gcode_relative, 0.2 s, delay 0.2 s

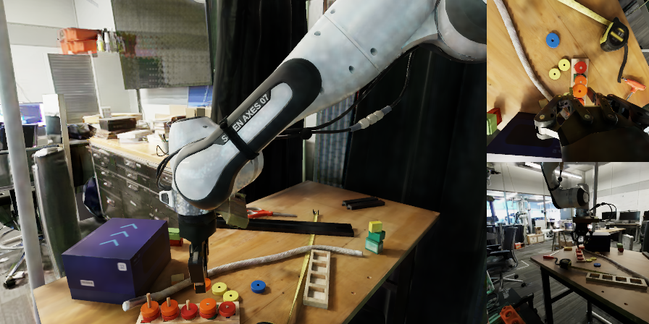R 579 192 81, -2 0 -100, -75 66 1, 35. Camera 134 478 473, 71 -66 -25, -69 -72 -3

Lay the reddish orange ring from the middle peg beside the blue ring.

G91 G1 X-5.6 Y-25.5 Z0.3 A0.0 B0.0 C0.0 S0.0
